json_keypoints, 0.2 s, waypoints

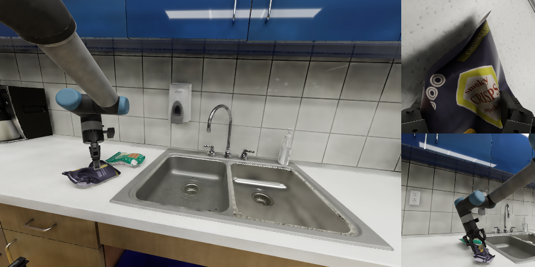R 512 253 48, -34 -35 -87, -60 -63 49, 54. Camera 33 -238 350, 97 12 -23, 14 -99 6
{"arm": {"points": [553.5, 295.6, 152.3, 534.7, 276.6, 29.6, 490.0, 230.3, 65.9]}}

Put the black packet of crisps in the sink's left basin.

{"arm": {"points": [553.5, 295.6, 175.9, 534.8, 276.7, 53.2, 490.2, 230.3, 89.4]}}
